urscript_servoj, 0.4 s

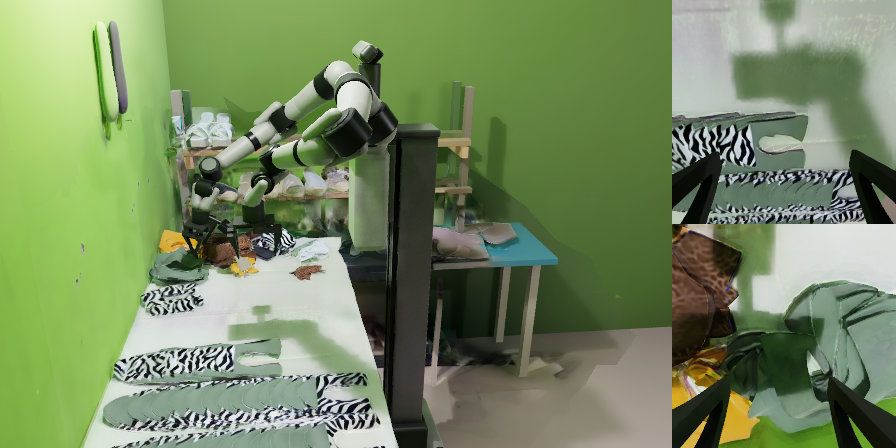R joints -50 32 -65 -69 -58 -31 -55, 537 -193 98, 13 -14 -98, 34 94 -9, 67. L joints -54 73 -76 -140 -6 57 -57, 339 187 225, -3 0 -100, -100 -2 3, 89. Torso joints 680. Base. Camera 272 1615 818, -9 -94 -34, -100 9 0
servoj([-0.8704, 0.5657, -1.1298, -1.1999, -1.0118, -0.5478, -0.9671]) # right
rq_move(66) # right
servoj([-0.9361, 1.2821, -1.3191, -2.4487, -0.0966, 1.0002, -0.9939]) # left
rq_move(2) # left
set_torso([0.680])
set_base([0.000, 0.000, 0.0000])

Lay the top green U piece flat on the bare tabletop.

servoj([-0.8662, 0.5368, -1.1150, -1.1571, -1.0540, -0.5819, -0.9391]) # right
